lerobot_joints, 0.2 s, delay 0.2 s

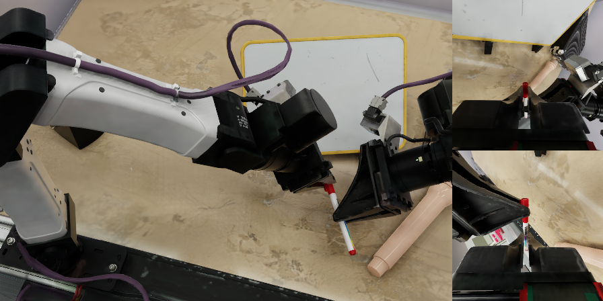R joints 21 82 44 -41 -48 6, 153 -111 102, -16 73 -67, 27 -62 -74, 9. L joints -62 94 55 -10 -13 -88, 206 -72 101, 49 -46 -74, 33 -69 65, 11. Camera -137 4 696, 50 12 -86, 25 -97 1
{"right_j1.pos": 20.8, "right_j2.pos": 81.6, "right_j3.pos": 43.9, "right_j4.pos": -41.4, "right_j5.pos": -47.9, "right_j6.pos": 5.9, "right_grip.pos": 10, "left_j1.pos": -62.1, "left_j2.pos": 94.0, "left_j3.pos": 55.0, "left_j4.pos": -9.6, "left_j5.pos": -13.0, "left_j6.pos": -87.7, "left_grip.pos": 12}

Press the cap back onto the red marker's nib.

{"right_j1.pos": 20.8, "right_j2.pos": 81.2, "right_j3.pos": 43.6, "right_j4.pos": -40.6, "right_j5.pos": -47.5, "right_j6.pos": 6.7, "right_grip.pos": 0, "left_j1.pos": -63.6, "left_j2.pos": 86.4, "left_j3.pos": 53.0, "left_j4.pos": -19.8, "left_j5.pos": -14.7, "left_j6.pos": -89.0, "left_grip.pos": 34}
